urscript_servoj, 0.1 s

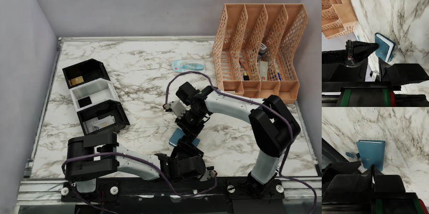R joints 41 103 65 -47 -18 -13, 195 -75 37, -14 30 -94, 79 -55 -29, 3. L joints -85 101 46 7 -42 54, 166 -50 65, 70 -45 -55, -46 30 -83, 34. Camera -170 43 955, 49 0 -87, -1 -100 0
servoj([0.7214, 1.7921, 1.1376, -0.8258, -0.3117, -0.2334]) # right
rq_move(246) # right
servoj([-1.4914, 1.7600, 0.7990, 0.1223, -0.7245, 0.9345]) # left
rq_move(154) # left

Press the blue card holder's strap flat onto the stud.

servoj([0.7184, 1.8251, 1.1341, -0.8027, -0.2791, -0.2485]) # right
servoj([-1.4904, 1.7589, 0.7967, 0.1275, -0.7245, 0.9354]) # left
rq_move(155) # left
